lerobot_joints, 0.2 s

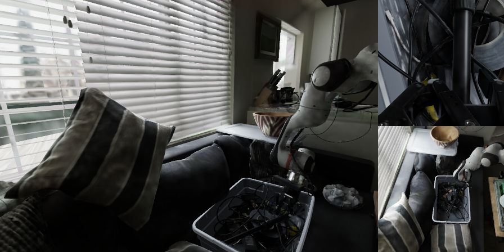R joints -37 64 5 -109 57 152 18, 421 -187 -239, 15 47 -87, 95 -31 -1, 46. Camera 211 690 392, 66 -72 -21, -74 -67 -3
{"j1.pos": -36.7, "j2.pos": 63.9, "j3.pos": 4.8, "j4.pos": -109.2, "j5.pos": 57.5, "j6.pos": 151.9, "j7.pos": 17.5, "grip.pos": 53}

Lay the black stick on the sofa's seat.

{"j1.pos": -36.6, "j2.pos": 67.1, "j3.pos": 4.9, "j4.pos": -105.8, "j5.pos": 57.5, "j6.pos": 152.5, "j7.pos": 17.4, "grip.pos": 52}
